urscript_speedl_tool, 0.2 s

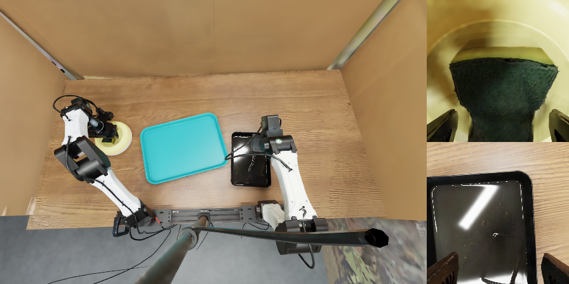R 196 776 265, 6 93 35, 99 -1 -13, 63. L -526 885 345, 1 100 -1, 100 -1 -4, 67. Camera 940, -1 94 33, 100 2 0

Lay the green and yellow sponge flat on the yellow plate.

speedl(in_tool([0.000, 0.000, 0.000, 0.00, 0.00, 0.00]), a=5) # right
rq_move(84) # right
speedl(in_tool([-0.006, 0.001, -0.137, 0.01, 0.00, 0.00]), a=5) # left
rq_move(72) # left
